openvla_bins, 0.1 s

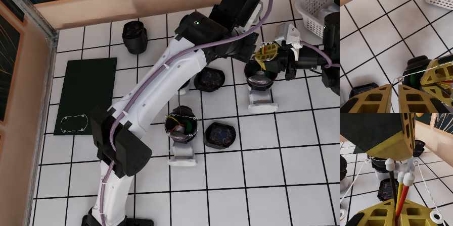R 224 -141 812, -89 -9 44, 25 -92 31, 2. L 173 -169 788, 44 -15 89, 84 41 -35, 4. Camera 877, -20 -37 -91

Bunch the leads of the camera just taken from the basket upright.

128 128 128 128 128 128 0 128 128 128 129 128 128 0
